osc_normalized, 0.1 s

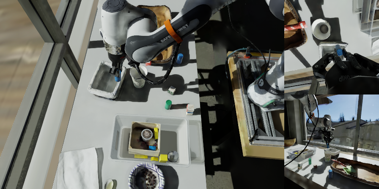R 703 14 188, 8 2 -100, 20 98 4, 29. Camera 560 485 904, 3 -46 -89, -100 -7 0

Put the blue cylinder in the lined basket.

[0.087, -0.027, -0.022, -0.004, -0.013, -0.001, 1.00]
